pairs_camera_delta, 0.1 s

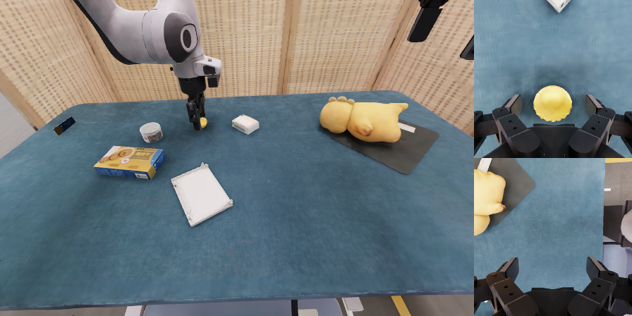R 253 -141 232, 3 75 66, -5 66 -75, 85. L -123 -124 631, 4 73 68, -2 68 -73, 80. Camera 356, -4 -73 -68

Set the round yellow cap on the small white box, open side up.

L: position x=+0 y=-1 z=-1 rotation rx=+0.5 ry=-0.3 rz=+0.4 grip=-40
